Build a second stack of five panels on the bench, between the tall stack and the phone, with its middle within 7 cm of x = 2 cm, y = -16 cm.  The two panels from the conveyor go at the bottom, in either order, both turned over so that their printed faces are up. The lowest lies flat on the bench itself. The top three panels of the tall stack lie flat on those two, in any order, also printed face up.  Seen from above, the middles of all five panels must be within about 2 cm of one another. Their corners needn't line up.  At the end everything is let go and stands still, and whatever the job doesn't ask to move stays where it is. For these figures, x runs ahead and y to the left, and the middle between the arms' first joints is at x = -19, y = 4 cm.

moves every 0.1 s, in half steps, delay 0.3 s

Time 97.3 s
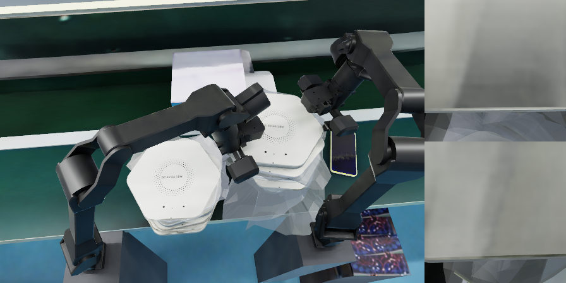C559 R566654359472595489462499593069 L517658332523597509540500408069

R495516495 L525504511504500491500
R495516497497498505500 L525506511504500491500
R495520497497498507500 L525508511503500493500
R493516495497498507500 L524504509503500493500
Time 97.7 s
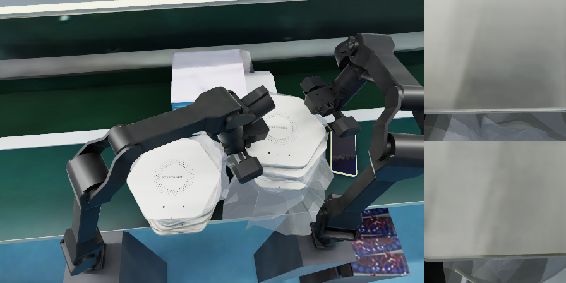C559 R568657360472595489462499592069 L519661333523597509540500408069

R493516495497498505500 L525504511505500493500
R495520497497498505500 L525508511505498493500
R495518497497498507500 L525506511505498493500
R495518495497498507500 L525504511505500493500
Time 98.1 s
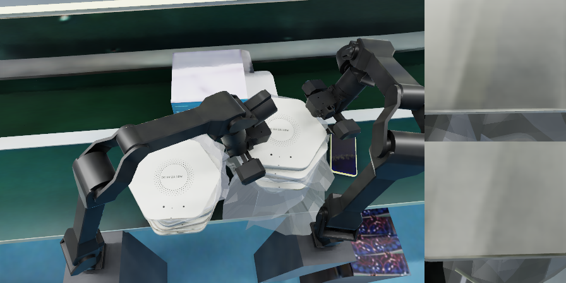C559 R570660361472595490462499593069 L521665334523597509540499408069

R495520497497498507500 L525506511503500493500
R495518495497498505500 L525502511503500493500
R493518495497498505500 L523502512505500493500
R493522495497498505500 L523506512505500493500
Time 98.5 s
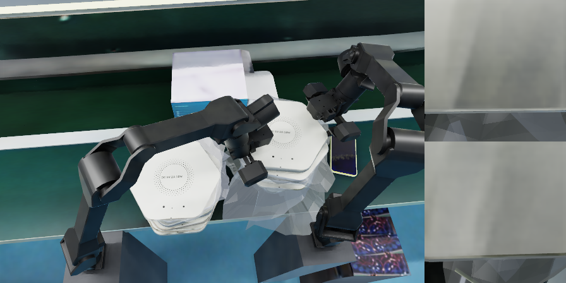C559 R572664361472595490462499593069 L523669335523597510540500408069

R493524495497498505500 L522510510504500491500
R491524494497498507500 L520508510502500491500
R491524494495498507500 L520508508503500493500
R491524494495498505500 L520506510505500493500
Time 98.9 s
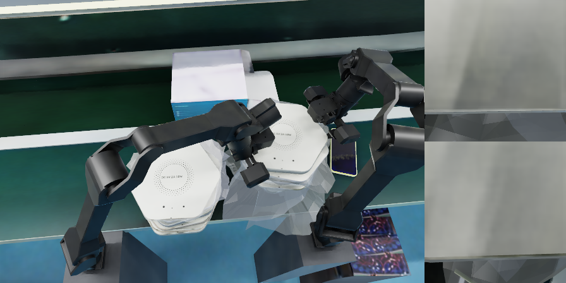C559 R574668362472595490462499593069 L525673335523597509540500408069

R488520492497498505500 L518504509505500493500
R486516491497498505500 L516500507505500493500
R484514491497498507500 L514498507503500493500
R484514491495498507500 L514500507503500493500
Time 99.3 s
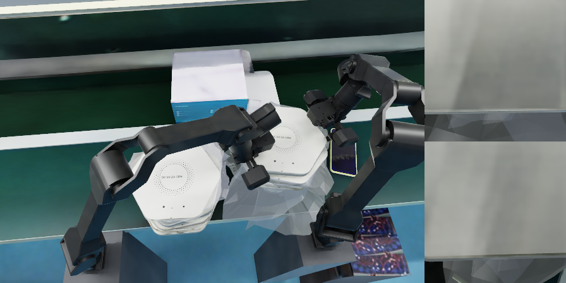C559 R575673363472595490462499592069 L526678336523597509540499408069

R486510491495498505500 L514500507503500493500
R486506491495498505500 L514498507503500493500
R486506491497498505500 L512498508
R484506491497498505500 L513498505
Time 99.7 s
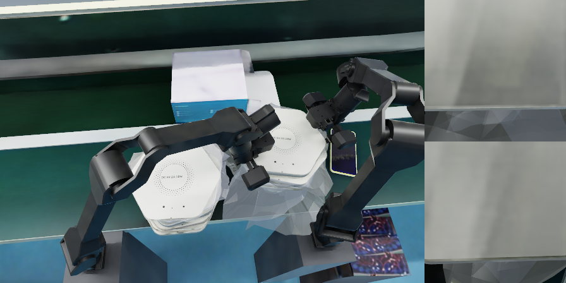C559 R575675363472595490462498592069 L526679336524597510540499408069

R493504493495498505500 L505498503
R499502496495498505500 L496498501
R504502499495498507500 L491498498
R508500500497498505500 L491498496
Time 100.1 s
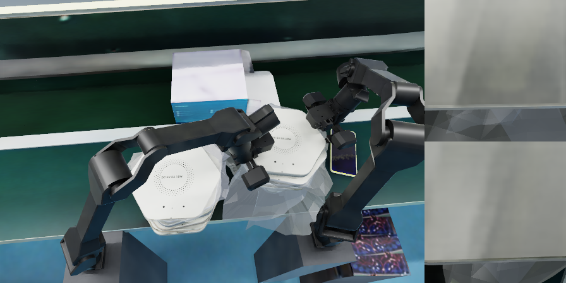C559 R575675363472595491462498592069 L526679336525596510540499408069

R511494502 L489492496
R513488504 L487486495
R509480502500500500490 L489480494
R507474503500502500490 L493474497
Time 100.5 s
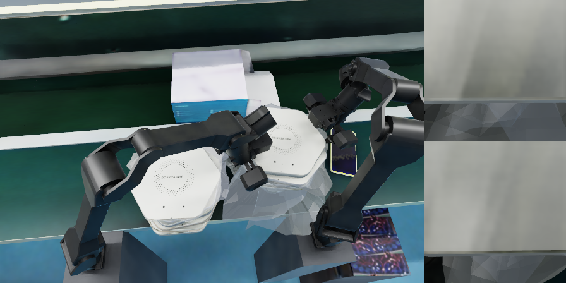C559 R575675362467594487461499592068 L526678336529595512540500408069

R502482502 L498482498
R500480500500500500487 L500482500
R500476498500500498485 L500478500
R500476500 L500478500
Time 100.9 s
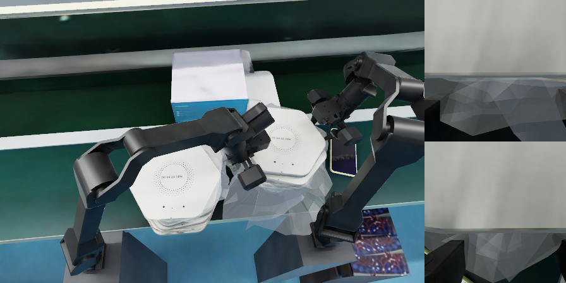C559 R577671363467593487461499592058 L524674335529595512540500408069

R500478500500500500488 L500478500
R500474500500500500484 L500474502
R498478500 L500478500
R498478500500500500487 L502478500
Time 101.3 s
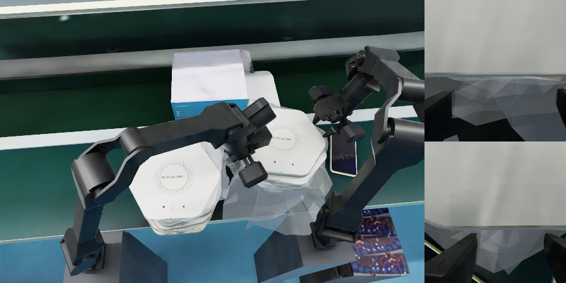C559 R577667363467594487461499592038 L524670335529595512540500408069

R500474498500500500484 L502474500
R498478498 L500478502
R498478500500500500488 L500480500
R498474500500500500484 L502476500
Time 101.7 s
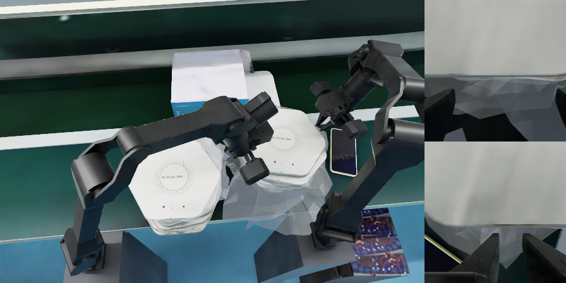C559 R577663363467594487460499592014 L525665335529595512540500408069

R500478498 L500478500
R500490498 L500492500
hold
hold
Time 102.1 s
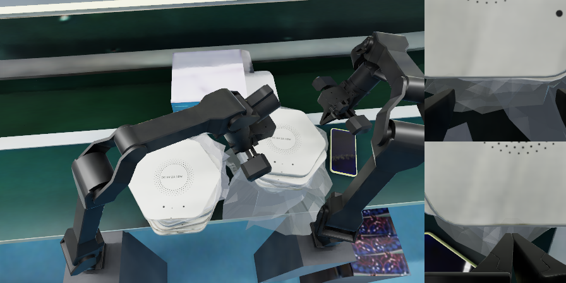C559 R576658363467594487460499592000 L525661336529595513540500408069

hold
R494498509
R474498532500504498500
R444500556499508496500
R415500574501512496500
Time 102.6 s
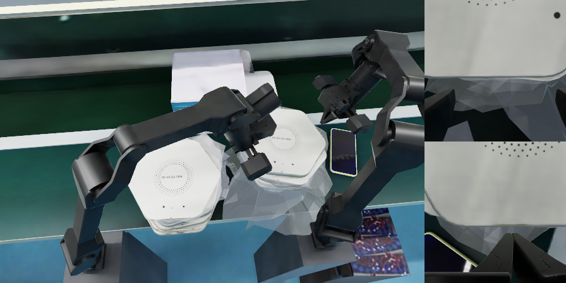C559 R576657363468594487460499592000 L525660336529595512540500408069

R391500577504514497500
R378502572502514500500
R377504558502512500500
R396504539500510500500
